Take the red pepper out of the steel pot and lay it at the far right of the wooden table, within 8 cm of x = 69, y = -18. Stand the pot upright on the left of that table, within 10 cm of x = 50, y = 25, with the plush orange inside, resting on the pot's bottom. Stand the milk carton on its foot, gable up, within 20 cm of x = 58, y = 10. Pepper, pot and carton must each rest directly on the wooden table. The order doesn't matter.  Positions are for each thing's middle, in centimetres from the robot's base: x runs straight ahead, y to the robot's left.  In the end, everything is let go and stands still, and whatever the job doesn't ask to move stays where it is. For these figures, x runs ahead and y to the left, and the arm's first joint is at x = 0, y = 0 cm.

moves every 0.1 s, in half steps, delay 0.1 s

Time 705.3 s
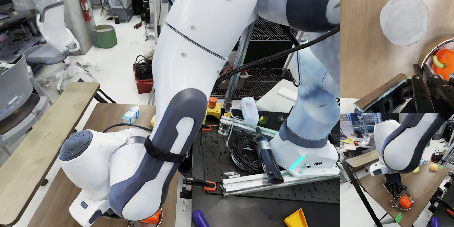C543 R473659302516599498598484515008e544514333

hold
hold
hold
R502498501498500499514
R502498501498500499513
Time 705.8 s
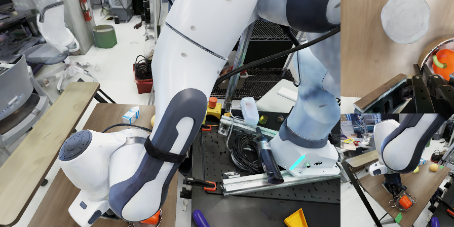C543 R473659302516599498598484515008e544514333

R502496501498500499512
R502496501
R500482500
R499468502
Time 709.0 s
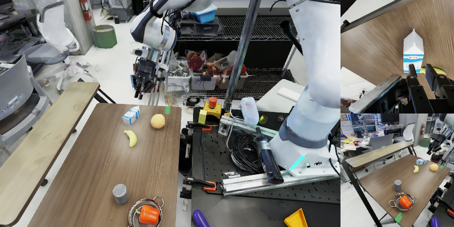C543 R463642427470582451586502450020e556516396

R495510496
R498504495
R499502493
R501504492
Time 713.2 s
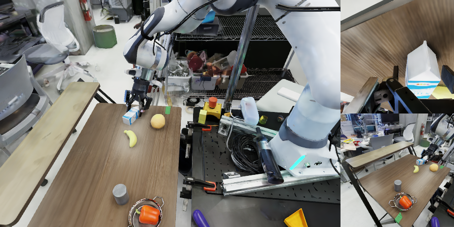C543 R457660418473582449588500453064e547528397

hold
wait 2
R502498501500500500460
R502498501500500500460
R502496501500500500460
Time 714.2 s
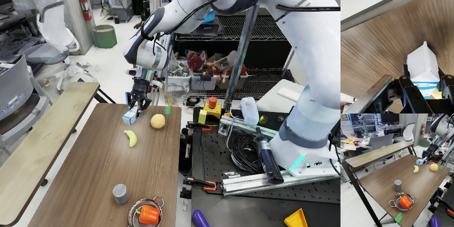C543 R458660417473582449588500452037e548528397

R502498501500500500463
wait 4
R500484500
R500470500
R500436500505498498490
R503406499511496496490
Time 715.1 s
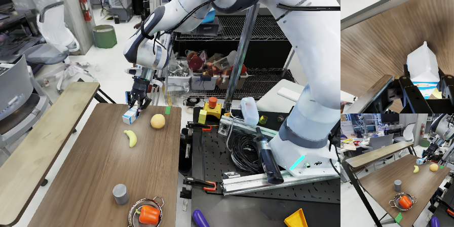C543 R457658418472582450588501453037e548525396

R503392488528492491490
R506392476545488483490
R502410452559486481490
R497428433566486479490
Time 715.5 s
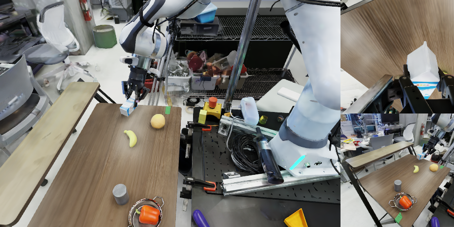C543 R456642418477590463591506458037e550515387

R495456419569486478490
R494476416569486478490
R492490420568486480490
R487496426569486483490
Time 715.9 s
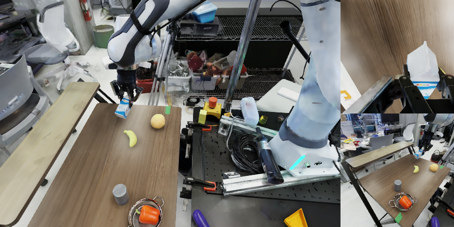C543 R454636404489599495595509470037e550506368

R483498431568486485490
R478496433569486487490
R471496434569486487490
R464498433571486488490
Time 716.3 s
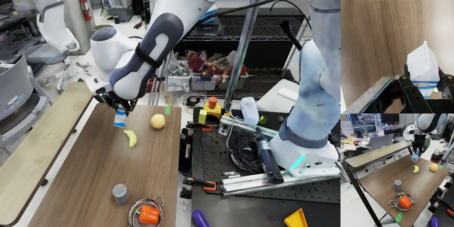C543 R453635393496597523598509481037e549505351

R463502437572486486490
R455500438576486486490
R448498446574486487490
R442496449572486491490
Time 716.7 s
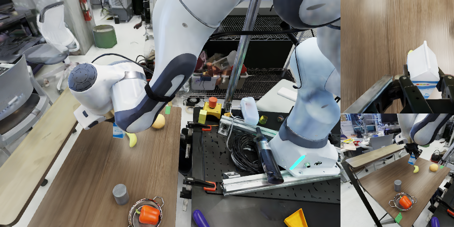C543 R453636380500586551600505493037e547509333

R440502458566488495490
R440506462561488497490
R444518473549492498490
R448526479541494501490
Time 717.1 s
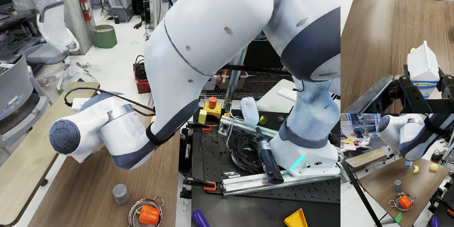C543 R450638370501568573600498501037e545521319

R452526489531496503490
R458522496524496506490
R462510501519498506490
R467498500516498507490
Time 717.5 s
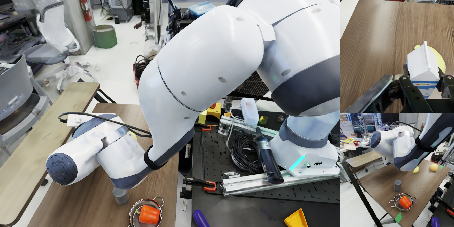C543 R448643369500563578600496502037e543528314

R470492499515498507490
R470490499514498508490
R472490498512500508490
R472492498513500506490
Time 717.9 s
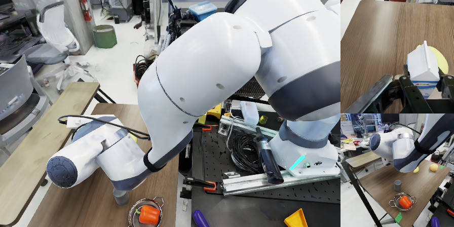C543 R447643369500562579600497503037e542530314

R476494496511500505490
R482500496507498503490
R488502497
R496502498
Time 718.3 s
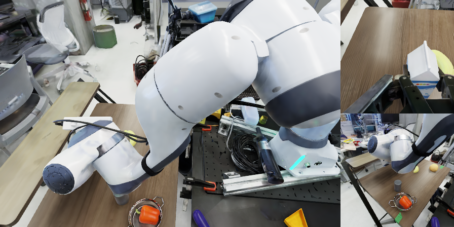C543 R444642369498558582600499503037e541532313

hold
R503496499
R503496499
R504498500
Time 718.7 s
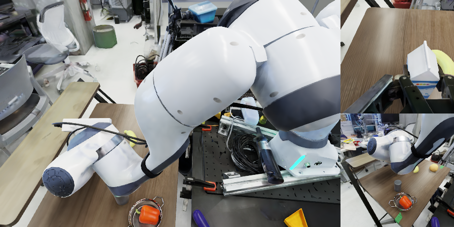C543 R444643369498557582600499503037e541533313

R504498500
R504498500
R504498500
R504498500
R504498500
R504508500
R504520500
R504530500
R504540500
R502542501
R497542501
R496536500
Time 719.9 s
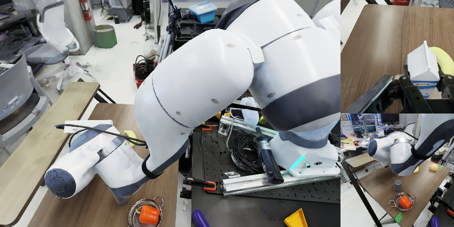C543 R445646369499557582600498503037e541534313

R492528499
R487522499
R486520498
R486518498
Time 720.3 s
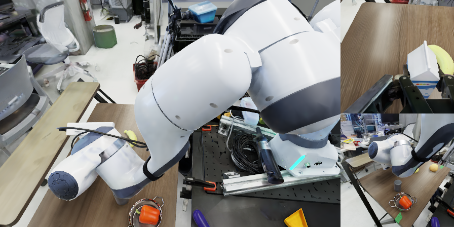C543 R446647369499557582600498502037e540535313

R486518498
R489514500
R494510499
R496504500
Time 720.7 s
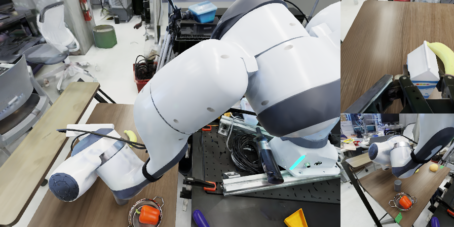C543 R444649369498557582600499503037e540537313

hold
hold
hold
R503498499
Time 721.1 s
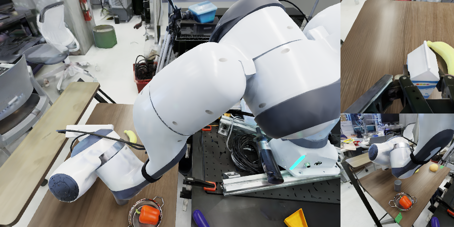C543 R444649369498557582600499503037e539538313

R504498500
R504498500
R504498500
R504498500
R504498500
R504498500500502500535
R504498500500502500535
R504496500500502500535
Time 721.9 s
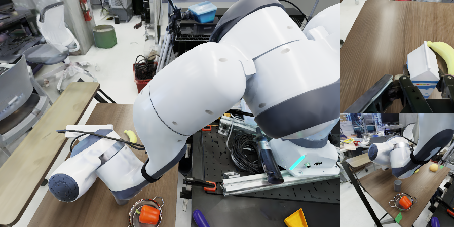C543 R444649369498557582600499503045e539538313

R504496500500502500527
R505488489500502500518
R505480480500502500509
R507456450
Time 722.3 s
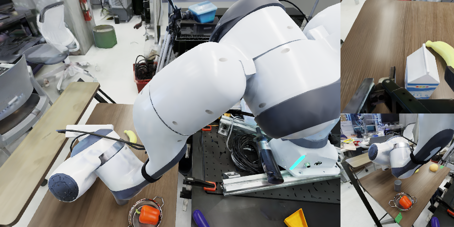C543 R444649368498557582600499503072e540537313

R511432422
R527424396495514506500
R540422382488528512500
R553440392481548522500
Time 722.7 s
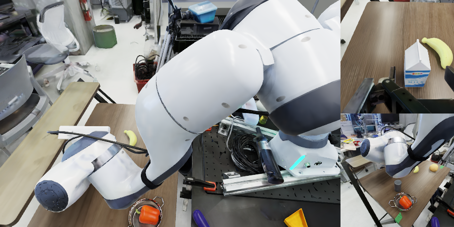C543 R445642358499559581600502500072e542533311

R556456409476560529500
R558474425474568532500
R558486434474572532500
R560492435474572534500
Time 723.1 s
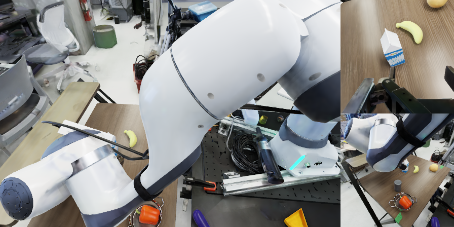C543 R452636343512570571594515470072e546526311

R561494433472572533500
R568494432472574533500
R574492433472574533500
R575490431471574535500
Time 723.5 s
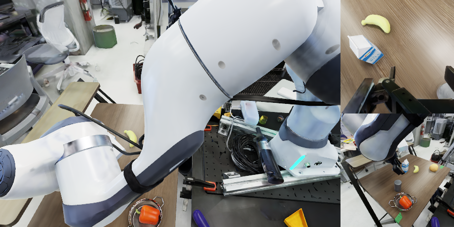C543 R460635333522582553572523435072e549520313

R573490430470572537500
R576492429470572537500
R580492431470572537500
R581492431470572537500
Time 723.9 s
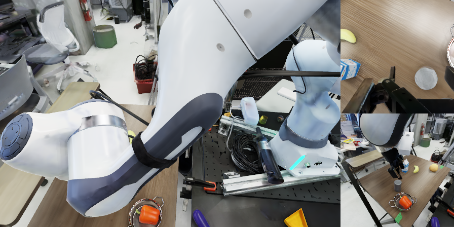C543 R468634320521594529533521408072e556509317

R582492434470572537500
R580498440473568536500
R577504445474562532500
R571520455480552526500
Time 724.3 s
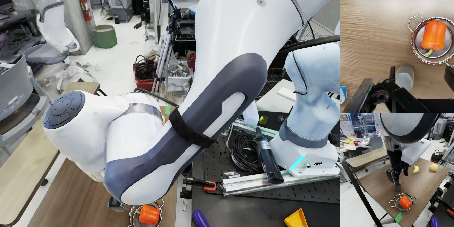C543 R475634311511599511500511401072e563500321

R563532463482544520500
R546544475489530515500
R533552484493518510500
R519546493498508505500
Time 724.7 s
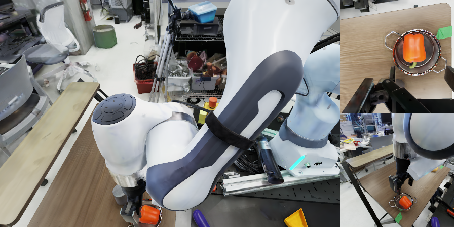C543 R484640304502600500477501403072e568496322

R507540499
R498530505
R494522508
R492516507
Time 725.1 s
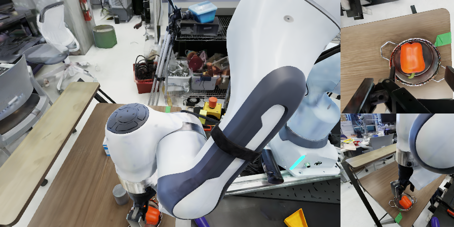C543 R486643303501600499476500403072e568497321

R492512507
R493512506
R493512506
R496510505
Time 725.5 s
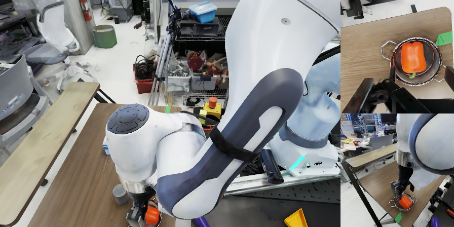C543 R485644303501600500475500403072e568498321

R497508503
R497506501
hold
hold
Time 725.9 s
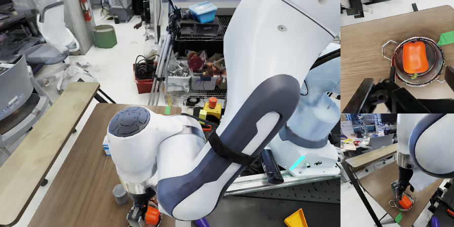C543 R485645304500600500475500403072e567498320

R496498498
R496496498
R498498499
hold
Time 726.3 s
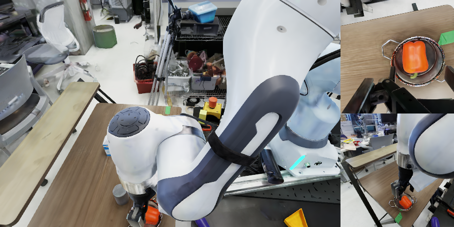C543 R485645304500600500476500403072e567498320

hold
hold
R498510499500494500486
R497522501500488500486
R495538502500482500489
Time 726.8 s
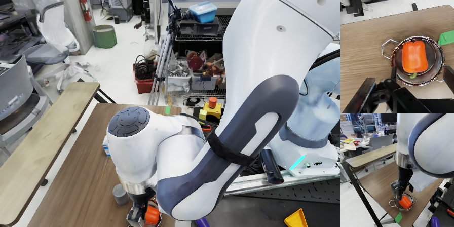C543 R485645304500600500477500403064e566499320

R492550503500478500500
R492556503502482501500
R493558501502490501500
R494550499
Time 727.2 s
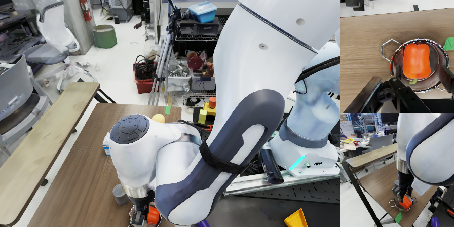C543 R485653304501600500487500401058e562502319

R495542498
R492526499
R492512499
R494504499
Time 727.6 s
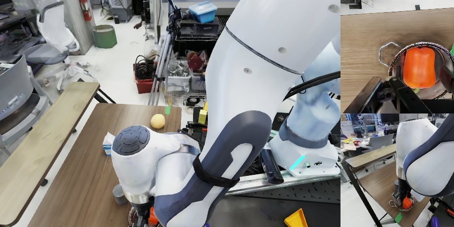C543 R484658304501600500488500401058e560505317

R496500500
hold
hold
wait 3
R500500500500500500460
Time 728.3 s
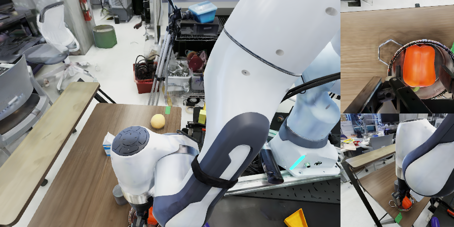C543 R484658304500600500488500401058e559506317

R500502500500500500460
R500502500500500500460
R500502500500500500460
R502502501500500500460
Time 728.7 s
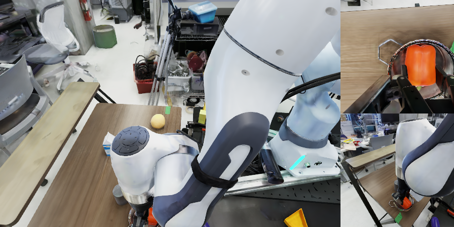C543 R484658304500600500488500401042e559506317

R502502501500500500460
R502502501500500500460
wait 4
R502490501
R502480501
R502452501
R501426503
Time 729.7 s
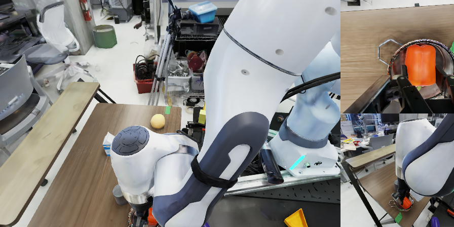C543 R484657304500600500488500401042e560505317

R500408509
R506398516
R516410518
R522428519502502495490
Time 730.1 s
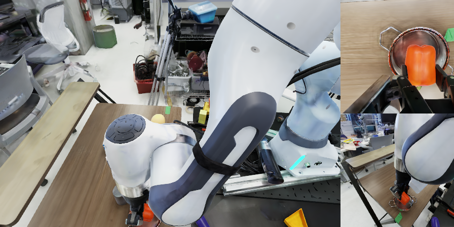C543 R480648305498600499489499401042e563501320

R527450514502502495490
R526466510502502495490
R525476507504502495490
R521480507504502495490
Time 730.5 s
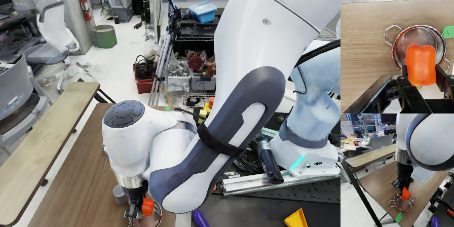C543 R481644305498600498489498401042e565498322

R519478506504504495490
R516478507504504495490
R515478505
R513482501
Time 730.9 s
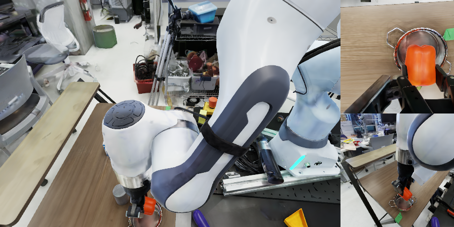C543 R482643306499600500488500401042e566497323

R508490501
R504496502
hold
R497504501
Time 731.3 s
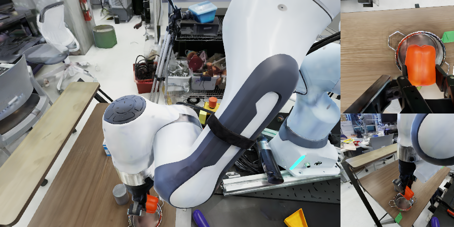C543 R483641306500600500488500401042e568496324

R498504499
R496504498
R496504498
R496504498
R496504498
R496504498
R496504498
R494504513
R492502527
R485500563
R479496600
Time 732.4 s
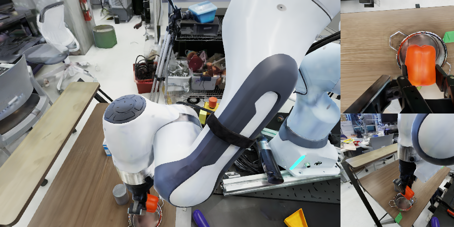C543 R483641308500600500487500401042e567496324

R472492639
R471488662
R472484669
R476480669
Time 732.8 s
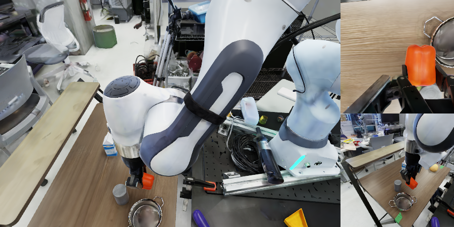C543 R478641331500600502486502401042e564496330

R477478663496494500490
R477476658496494500490
R469476655496494500490
R461476654496494500490
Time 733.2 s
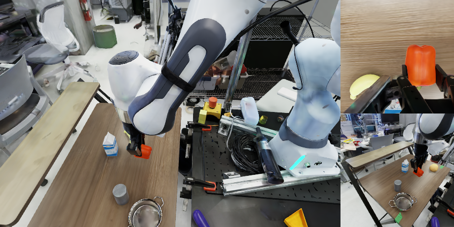C543 R475640354500600502486502401042e561496338

R449482652496496500490
R438490652
R423502652
R414512648
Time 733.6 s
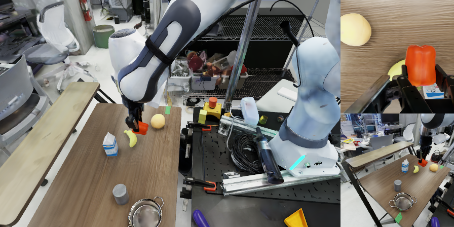C543 R470635378500600501486501401041e557498346

R404524641
R397532636496496500490
R403548617496494500490
R411560600495494502490
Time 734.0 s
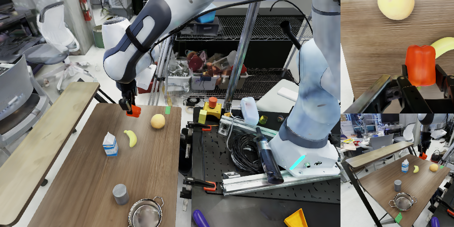C543 R458636404501600502486502401041e547507354

R425576574495496502490
R436584554495496502490
R448584533495496502490
R457580522494496504490
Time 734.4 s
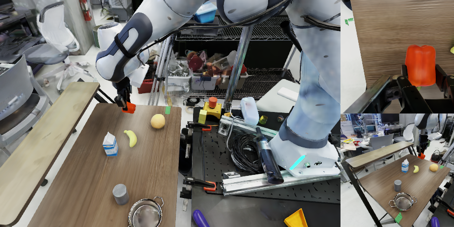C543 R452644414502600503486503401041e539517360

R464570512494496504490
R470560508493496506490
R472546505493496506490
R474538504495496506490
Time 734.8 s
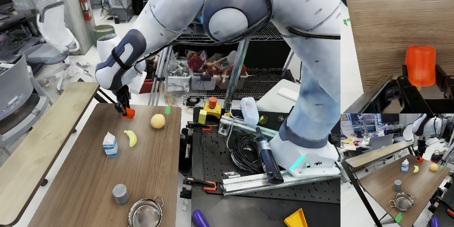C543 R450654415503600502487503401041e535525362

R477526503494498508490
R477516503494498508490
R479512504494498508490
R479508504494498508490
